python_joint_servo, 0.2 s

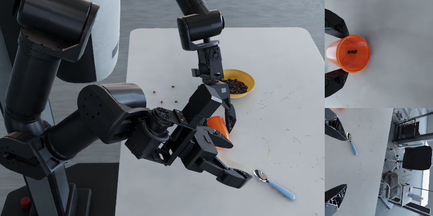R joints 18 -7 -29 -153 17 69 60, 381 -341 263, 80 21 -56, 27 -96 2, 92. L joints -59 34 -90 -100 -127 -47 4, 384 -14 27, 13 -46 -88, 96 27 1, 61. Camera 198 -942 943, 1 76 -66, 100 -1 0
right.servo_j([0.319, -0.130, -0.504, -2.678, 0.303, 1.210, 1.047])
right.gripper.move(0.092)
left.servo_j([-1.034, 0.596, -1.571, -1.746, -2.214, -0.827, 0.067])
left.gripper.move(0.061)

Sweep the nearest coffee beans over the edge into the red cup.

right.servo_j([0.339, -0.112, -0.506, -2.671, 0.298, 1.151, 1.044])
right.gripper.move(0.053)
left.servo_j([-1.039, 0.593, -1.563, -1.754, -2.195, -0.850, 0.054])
left.gripper.move(0.021)
